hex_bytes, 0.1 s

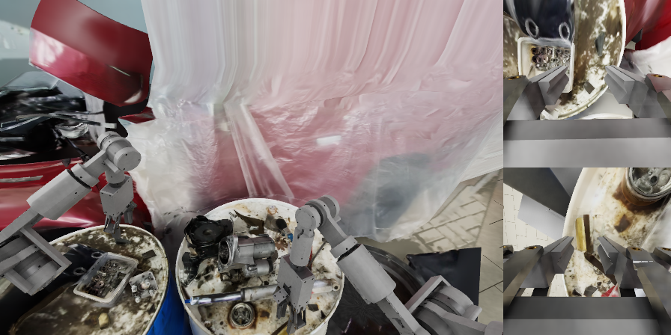R 90 745 300, -10 97 -23, -47 16 87, 36. L -444 635 545, -23 97 3, 18 2 98, 53. Base. Camera 786, -1 58 82, 100 1 0

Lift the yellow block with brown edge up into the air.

7FC80C83A8008008007D680080080080080080044D800800800
